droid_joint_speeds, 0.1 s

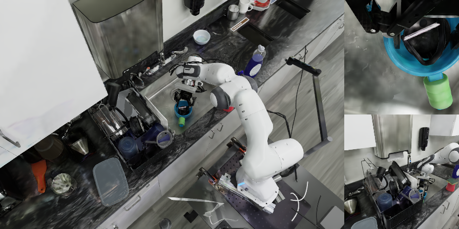R joints -21 72 2 -66 25 103 35, 586 -89 -93, -32 59 -74, -92 -38 10, 72. Camera 46 510 1354, 34 -32 -89, -68 -73 0

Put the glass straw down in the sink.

[-0.01, -0.15, -0.01, -0.09, 0.00, -0.06, 0.02, 0.11]
